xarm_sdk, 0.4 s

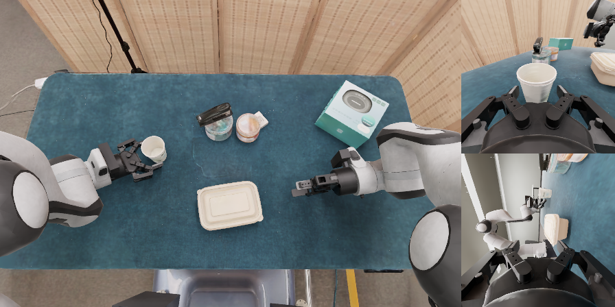R 418 -169 139, -24 96 -11, 3 -10 -99, 85. L 524 276 42, 56 -75 -34, -80 -60 1, 85. Camera 228 7 853, 37 2 -93, 9 -100 1
right.set_servo_cartesian([417.7, -168.8, 138.9, -96.1, -0.2, 14.1])
right.set_gripper_position(849)
left.set_servo_cartesian([524.5, 275.8, 42.1, 178.8, -70.0, -51.9])
left.set_gripper_position(849)

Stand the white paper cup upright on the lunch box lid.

right.set_gripper_position(848)
left.set_servo_cartesian([530.1, 271.5, 40.5, 179.7, -70.0, -52.4])
left.set_gripper_position(650)
